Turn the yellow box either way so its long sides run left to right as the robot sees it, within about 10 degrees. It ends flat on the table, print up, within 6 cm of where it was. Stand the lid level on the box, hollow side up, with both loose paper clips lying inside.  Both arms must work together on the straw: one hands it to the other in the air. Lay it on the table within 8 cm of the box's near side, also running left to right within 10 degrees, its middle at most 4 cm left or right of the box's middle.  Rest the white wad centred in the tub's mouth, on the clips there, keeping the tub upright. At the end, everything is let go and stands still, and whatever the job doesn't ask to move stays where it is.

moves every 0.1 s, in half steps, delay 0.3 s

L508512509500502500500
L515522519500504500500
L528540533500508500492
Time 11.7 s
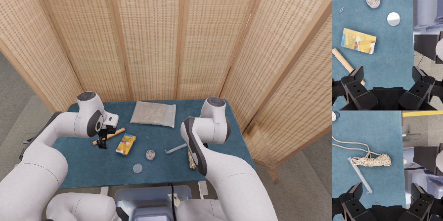C550 R554703359499600498495498400085e551617242 L431703363501600497497497400085e425617247

L532548540500510500492
L533550543500510500490
L533546543500510500495
L534546541501510498491
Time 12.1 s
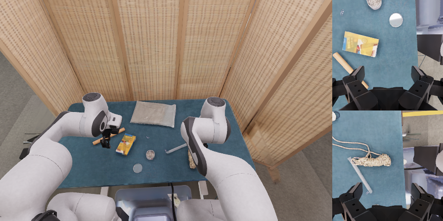C550 R554703359499600498495498400085e551617242 L434709367501600497493497400079e425615253

L534546541501510498494
L532548540500510500491
L533546543502510501495
L535548543502510501492
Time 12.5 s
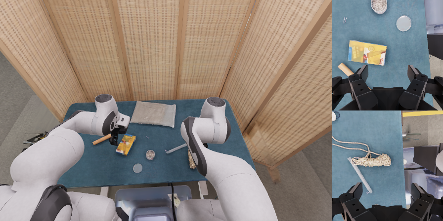C550 R554703359499600498495498400085e551617242 L441719375501600497486498401068e426611267

L532548542500510500495
L532548542500510500491
L533546543500510500494
L534548541500510500491
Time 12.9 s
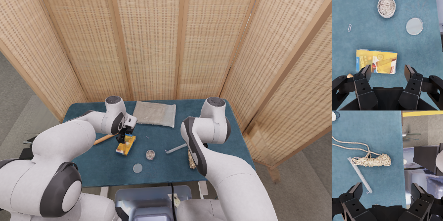C550 R554703359499600498495498400085e551617242 L448729384500600498478498402057e428610281

L532548540500510500495
L531548544502510501492
L532548542502510501495
L534548541500510500491
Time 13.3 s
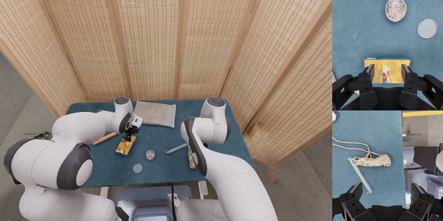C550 R554703359499600498495498400085e551617242 L454739392500600498471498404046e431612296

L533548543500510500495
L533548543500510500491
L533548543502510501494
L531546538500508500491
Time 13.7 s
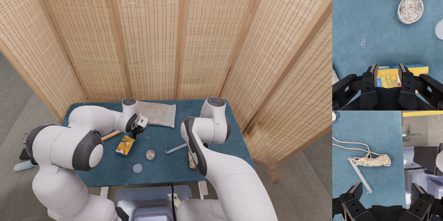C550 R554703359499600498495498400085e551617242 L461749400500600499464499407036e434616310

L527538535500508500495
L519528526500506500500
L517522521502504501495
L514520517500504500495
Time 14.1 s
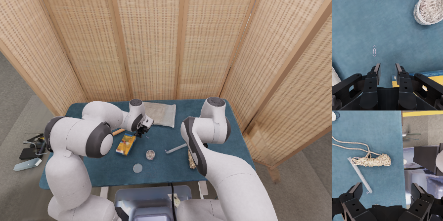C550 R554703359499600498495498400085e551617242 L467758408500600499458499409025e437622322

L512520516
L510516515500504500500
L507512510
L508508509
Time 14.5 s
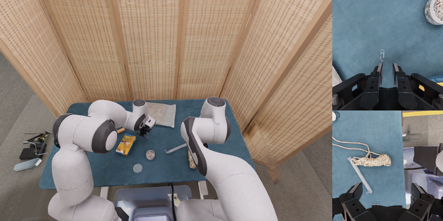C550 R554703359499600498495498400085e551617242 L470763412500600500455500411018e439625327

L508510509
L508512509499502502500
L508514509
L505508506
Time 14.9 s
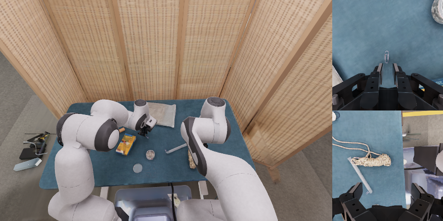C550 R554703359499600498495498400085e551617242 L472765414500600500454500411018e440628330

L501502504
hold
hold
hold
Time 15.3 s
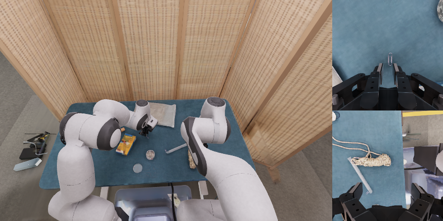C550 R554703359499600498495498400085e551617242 L473767415500600500453500412018e441629332

hold
L503506497
L506510495
L506510495
L506510495502502499500
L504510495
L504512493
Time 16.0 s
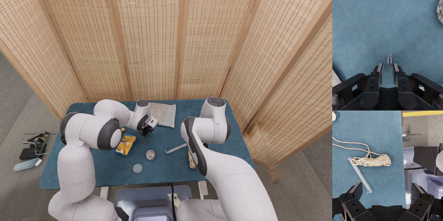C550 R554703359499600498495498400085e551617242 L474768414499600499453499412018e441629332

L506512493
L506512495
L506510495
L502510499
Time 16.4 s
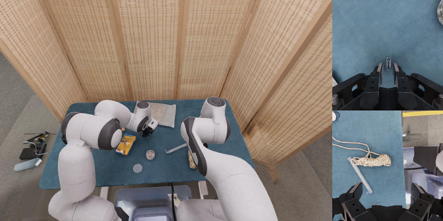C550 R554703359499600498495498400085e551617242 L474769413500600500452500412018e441630332

L500510500
L500510500
L500510500
L501508502
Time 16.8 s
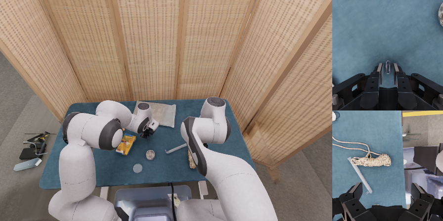C550 R554703359499600498495498400085e551617242 L475771412500600500452500412018e442630333

L499508502
L499508502
L500508500
L500510500
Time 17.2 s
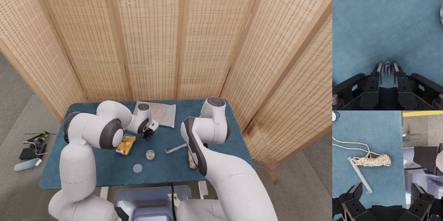C550 R554703359499600498495498400085e551617242 L475772412500600500452500412018e442631334

L500512500
L500514500
L500500500
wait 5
L500502500
L500502500500500500482
L500502500500500500482
L500502500500500500486
L501502498500500500494
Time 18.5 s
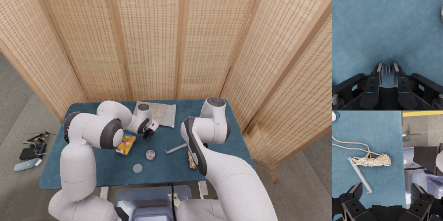C550 R554703359499600498495498400085e551617242 L475773413500600500452500412016e442631334

L501502498500500500494
L501502498500500500494
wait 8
L500488494
L497476489
L493468465500506500494
L491468445500510500494
L488474432500510500494
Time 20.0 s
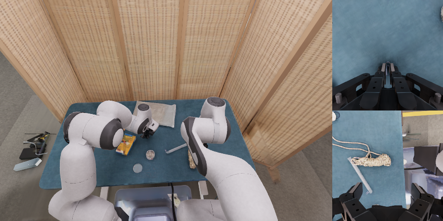C550 R554703359499600498495498400085e551617242 L475772412500600500452500412006e442630333

L489476437501510498494
L489474438501510498494
L489474438500510500494
L489474437500512500494
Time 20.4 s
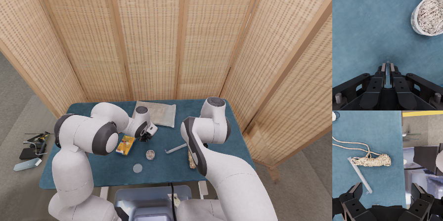C550 R554703359499600498495498400085e551617242 L473767401499600500446500416006e440624325

L490474439501512498494
L489478437501510498494
L487484436500510500494
L490494435500510500494
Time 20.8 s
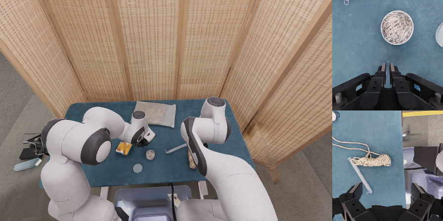C550 R554703359499600498495498400085e551617242 L471762388499600500440499420006e438618314

L491502437502510499494
L489512438502510499494
L489518438501510498494
L493518446500510500494
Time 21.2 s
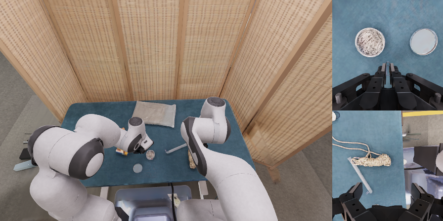C550 R554703359499600498495498400085e551617242 L469760375499600499434499425006e436614304

L494516455500508500494
L495510465502506501494
L495510474502506499494
L497510480
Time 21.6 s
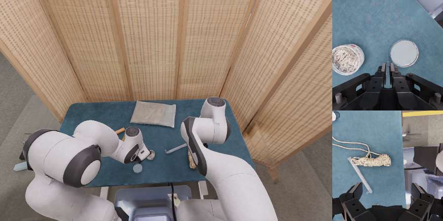C550 R554703359499600498495498400085e551617242 L466765362500600499429499430006e436613300

L499510483500504500494
L499508487
L500506492
L500506494
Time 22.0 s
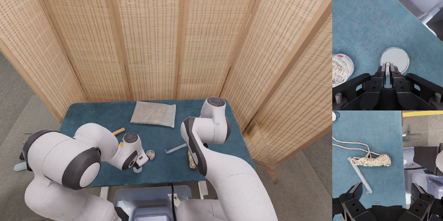C550 R554703359499600498495498400085e551617242 L465767357500600500426500432006e436612299

L501508496500502500494
L501512496
L501512498
L499506502
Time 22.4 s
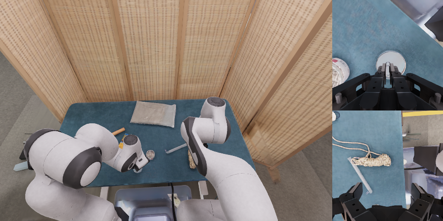C550 R554703359499600498495498400085e551617242 L465769355500600499425499433006e436613300

hold
L501498504
L501498502
hold
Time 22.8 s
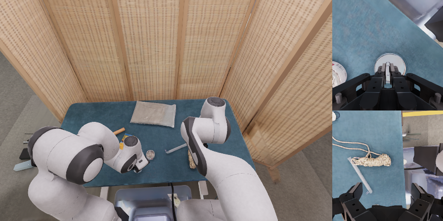C550 R554703359499600498495498400085e551617242 L465771354500600499425499434006e437613303

hold
hold
R507510510 L500498500500500500514
R517520520500502500500 L500498500500500500512
R529534535500504500500 L500498500500500500511
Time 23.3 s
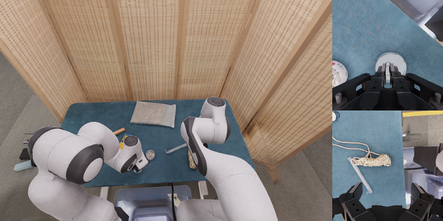C550 R554703359499600498495498400085e551617243 L465771354500600499425499434006e437613302

R537540544500504500500
R537540546500504500500 L498486501
R537540544501504498500 L497472503
R537540544501504498500 L489468518500484500500
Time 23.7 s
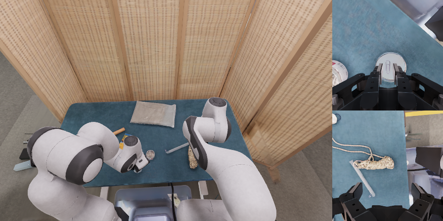C550 R558708363499600498493498400085e551615248 L465770354500600500425499434018e437613301

R537540546500504500500 L481476530500468500500
R537542546500504500500 L473486542500462500500
R537540546500504500500 L473486544500462500500
R535540543500504500500 L475484543500464500494
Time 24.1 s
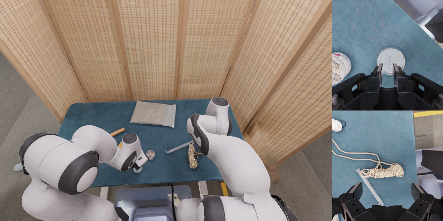C550 R566717372499600499489499401085e552611262 L463765356500600500431500428018e435612296

R537540544500504500500 L475484543500464500494
R537542546500504500500 L473486544500462500494
R535542545500504500500 L473488544499462502500
R535540545500504500500 L473492544498462501500
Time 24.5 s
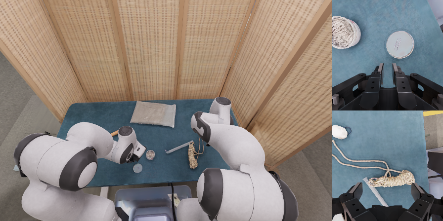C550 R573725381499600499486499401085e554610277 L458762365500600500455500411014e433612297

R537540546500504500500 L475494545498462499500
R535540545500504500500 L472496546500464500500
R535542545502504501500 L472500546500464500500
R535542545502504501500 L472502548499462502500
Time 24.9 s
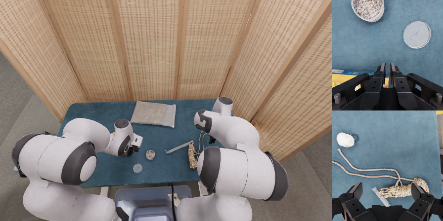C550 R580734390500600499483499401085e556611291 L452759374500600500483500402010e432612299

R537542544500506500500 L471502550499462502500
R537540546 L472502548500462500495
R536540548500504500500 L472500548500462500495
R537540546502504501500 L470502547498462499500
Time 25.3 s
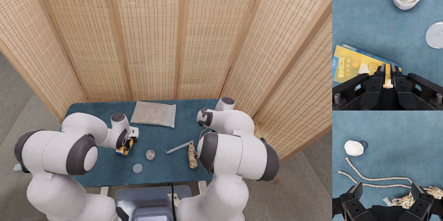C550 R588742399500600499480499402085e559615304 L446759383500600500511500401010e431613304

R537542544500504500500 L471502550498464501500
R535542543500504500495 L472502548500462500500
R535542545500504500495 L472502548500462500500
R532538542500504500500 L470502546500462500490
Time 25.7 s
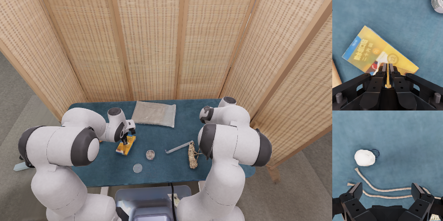C550 R595751408500600499476499403085e561621317 L439758393500600500539500408005e429615310

R531534538500504500500 L472502548498464501495
R516520523 L485502531499480502500
R509512513 L487504525500482500500
R504506507 L485504523500474500500
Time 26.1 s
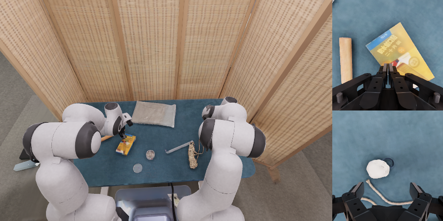C550 R602759416500600499473499404080e564628327 L433758402500600500564500423002e428618316

R507508510 L482504528500478500500
R504508507 L487506525499484502499
R501504502 L493506519500484500499
L492508514500486500499
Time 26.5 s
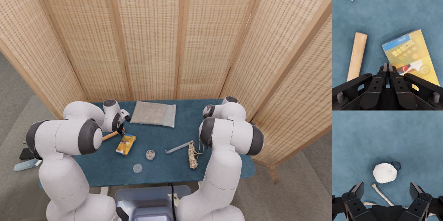C550 R604761419500600500473500404080e566631330 L430759408500600500576500435001e428619319

L492508514500490500499
L495506511500494500499
L496508507
L496512505500496500499
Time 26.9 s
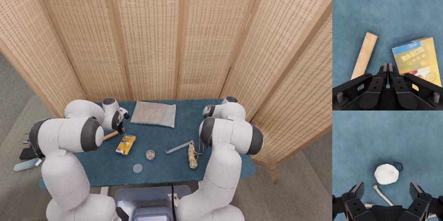C550 R605762419500600499473500404080e566632331 L428759411500600500583500444001e428621322

L496516505
L498510508
L499504504
hold
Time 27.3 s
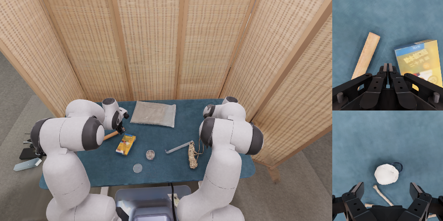C550 R605762419500600499473499404080e566632331 L427761412500600500584500446001e428622324

hold
hold
L498516506
L500530508
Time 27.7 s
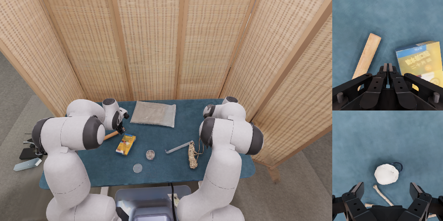C550 R605762419500600499473499404080e566632331 L427762412500600500584500446001e428623325

L507544510
L513546506
L530524503
L544506500
L554498499
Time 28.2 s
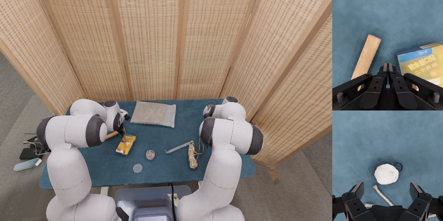C550 R605762419500600499473499404080e566632331 L428768413500600500584500446001e429625329

L552500498
L546502499
L544502498
L547502497
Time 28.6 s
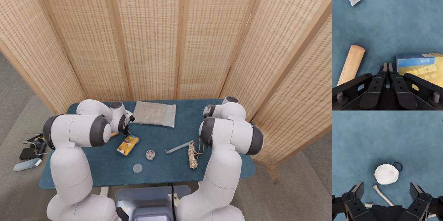C550 R605762419500600499473499404080e566632331 L437770413501600500584500446001e432626330

L547502495
L546502490
L546502486
L539502480
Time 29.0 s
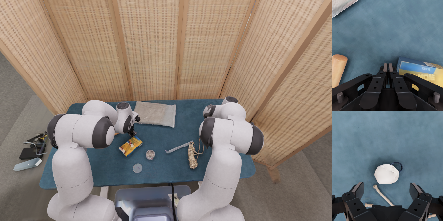C550 R605762419500600499473499404080e566632331 L447770412501600500584500446001e435626330

L533500478
L526492481
L521486483
L510464486499496502514
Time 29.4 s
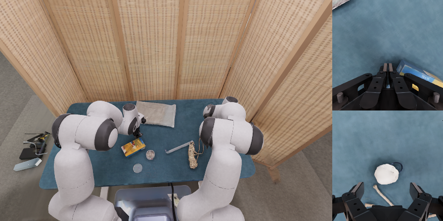C550 R605762419500600499473499404080e566632331 L456770409500600500584499446001e438626328

L498446487499492502500
L495450465499480502520
L498470441500470500511
L504494426500466500527
